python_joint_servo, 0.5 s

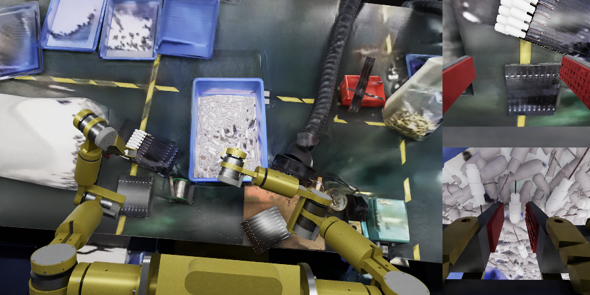R joints -51 114 -162 70 18 -100 103, 457 -7 43, 22 0 -97, 43 90 10, 24. L joints -122 -84 109 -116 -25 143 -33, 413 421 131, 1 0 -100, -2 -100 0, 83. Camera 79 30 1268, 34 1 -94, 8 -100 2
right.servo_j([-0.884, 1.996, -2.833, 1.222, 0.319, -1.753, 1.793])
right.gripper.move(0.024)
left.servo_j([-2.137, -1.472, 1.907, -2.030, -0.440, 2.494, -0.580])
left.gripper.move(0.083)

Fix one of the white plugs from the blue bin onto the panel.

right.servo_j([-0.888, 1.996, -2.834, 1.221, 0.316, -1.749, 1.793])
right.gripper.move(0.007)
